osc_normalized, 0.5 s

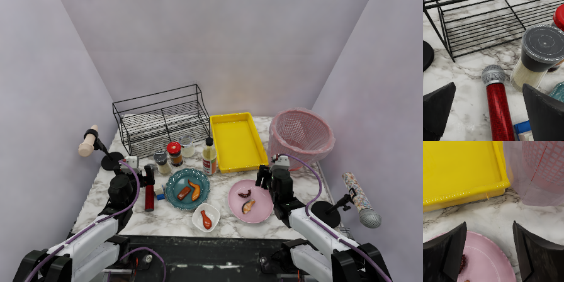R 318 -254 99, 92 -1 -40, -4 -100 -7, 61. L 316 292 121, 98 6 -20, 6 -100 -1, 87. Camera -104 -24 846, 63 1 -78, 2 -100 0

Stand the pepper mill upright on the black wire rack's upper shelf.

[-0.198, 0.132, -0.064, 0.143, 0.486, -0.163, -0.38, -0.032, -0.359, -0.051, -0.015, 0.238, -0.078, -0.99]
